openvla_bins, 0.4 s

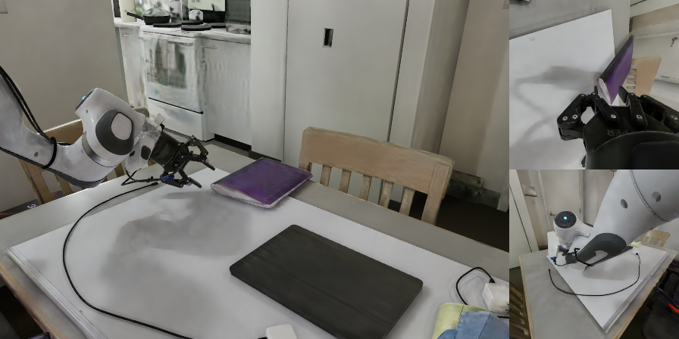R -132 16 1084, 69 50 53, 62 -79 -6, 53. Camera 535, 0 -91 -42

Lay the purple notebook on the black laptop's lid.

128 128 128 129 129 128 152
